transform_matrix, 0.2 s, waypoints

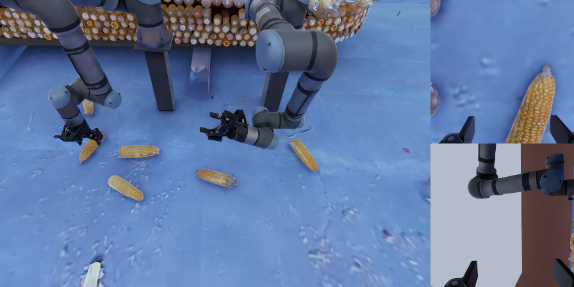R -456 59 366, -5 90 43, -2 43 -90, 88. L -359 618 92, 0 0 -100, 1 100 0, 88. Camera -1083 25 1047, 61 -1 -79, 0 -100 1
right matrix: 0.999 -0.018 -0.046 -0.456 0.050 0.435 0.899 0.059 0.004 -0.900 0.435 0.366; gripper: 0.088
left matrix: -1.000 0.006 0.003 -0.359 0.006 1.000 -0.004 0.618 -0.003 -0.004 -1.000 0.092; gripper: 0.088

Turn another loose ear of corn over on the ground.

right matrix: 0.999 -0.018 -0.047 -0.456 0.050 0.434 0.899 0.059 0.004 -0.901 0.434 0.367
left matrix: -0.941 0.340 0.002 -0.293 0.340 0.941 -0.005 0.650 -0.003 -0.004 -1.000 0.097; gripper: 0.087
